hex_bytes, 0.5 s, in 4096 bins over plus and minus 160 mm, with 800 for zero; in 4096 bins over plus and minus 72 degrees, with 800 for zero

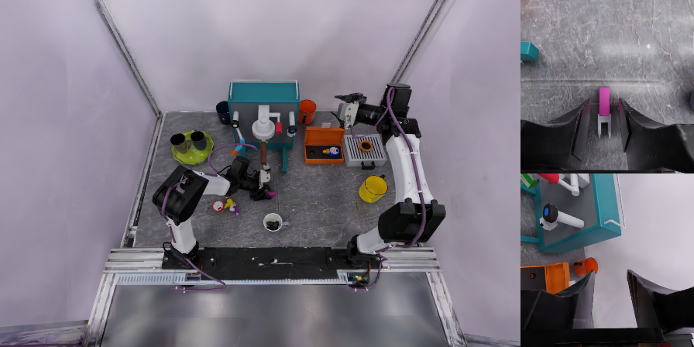R 242 589 594, -80 25 54, 11 -83 54, 45. L 25 927 439, 88 48 2, 4 -2 -100, 36. Camera 951, -1 87 50, 100 1 0

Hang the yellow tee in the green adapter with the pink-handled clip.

8246DE88A81F84387999272C8415038817F36968F2
